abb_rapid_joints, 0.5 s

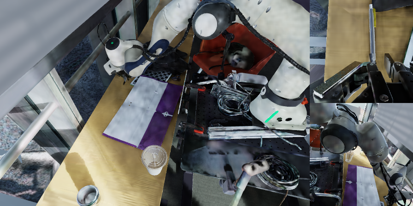R joints -15 74 9 -61 -44 136 -74, 749 -178 22, 6 -37 -93, -100 -7 -4, 21. Camera 356 587 753, 17 -63 -76, -97 -26 0
MoveAbsJ [-14.8,74.0,9.5,-61.1,-44.5,135.7,-74.0], vmax, fine, tool0;
g_MoveTo 20.9;

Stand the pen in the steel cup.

MoveAbsJ [-14.6,74.8,8.9,-60.3,-44.3,137.0,-75.2], vmax, fine, tool0;
g_MoveTo 19.0;
